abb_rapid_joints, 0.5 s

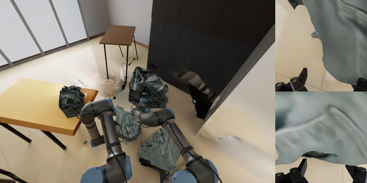R joints -68 -185 -39 -51 103 -121, 756 6 155, -16 21 -96, 62 78 7, 87. L joints -67 -172 -107 24 87 47, 545 299 169, 28 3 -96, -39 -91 -14, 87. Camera -93 23 1515, 70 0 -72, 3 -100 3
T_ROB_R: MoveAbsJ [-67.6,-184.8,-38.5,-50.9,103.0,-120.5], vmax, fine, tool0;
T_ROB_R: g_MoveTo 87.3;
T_ROB_L: MoveAbsJ [-66.8,-171.8,-106.9,23.9,86.7,46.7], vmax, fine, tool0;
T_ROB_L: g_MoveTo 87.4;

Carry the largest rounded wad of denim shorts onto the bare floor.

T_ROB_R: MoveAbsJ [-67.6,-181.8,-42.6,-49.9,103.4,-120.8], vmax, fine, tool0;
T_ROB_R: g_MoveTo 87.6;
T_ROB_L: MoveAbsJ [-67.1,-169.3,-108.7,23.7,86.1,47.0], vmax, fine, tool0;
T_ROB_L: g_MoveTo 87.6;
